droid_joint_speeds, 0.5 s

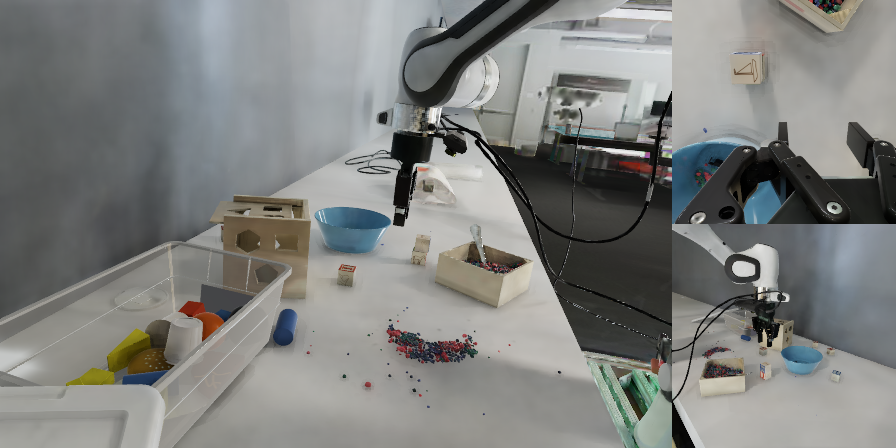R joints 2 0 -32 -129 2 130 -32, 457 -257 113, 2 1 -100, -2 100 1, 56. Camera 365 625 363, 23 -92 -30, -96 -27 9

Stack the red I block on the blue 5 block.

[0.12, 0.11, 0.13, 0.06, 0.07, 0.04, 0.19, 0.37]
